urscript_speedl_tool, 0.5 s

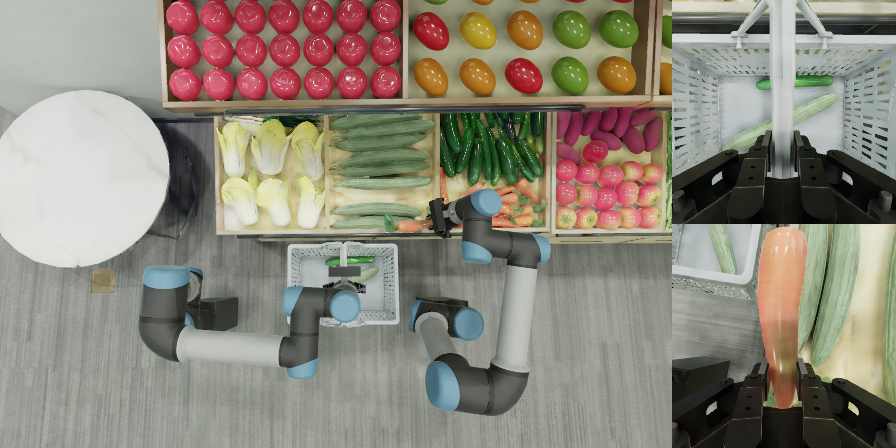R 314 1284 187, -29 96 -5, -16 1 99, 22. L 22 1256 -17, 0 98 18, 100 0 1, 17. Camera 1651, 0 99 14, 100 0 0

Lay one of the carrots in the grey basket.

speedl(in_tool([0.255, -0.216, 0.122, 0.26, 0.12, -0.60]), a=5) # right
rq_move(254) # right
speedl(in_tool([0.000, 0.000, 0.000, 0.00, 0.00, 0.00]), a=5) # left
rq_move(255) # left
